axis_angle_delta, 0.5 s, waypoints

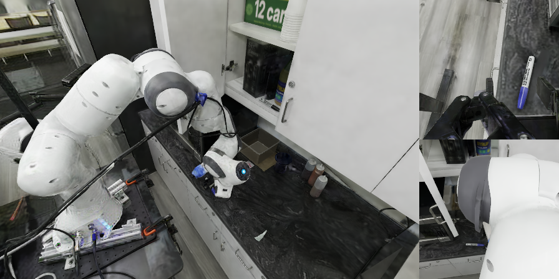R 460 29 182, -9 61 -78, 97 23 6, 56. Camera 144 -528 1036, 38 64 -67, 85 -52 -1

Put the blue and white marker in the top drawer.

position: 5.0 1.2 -11.7; rotation: 0.32 0.22 -0.92 20.2; gripper: 5.5
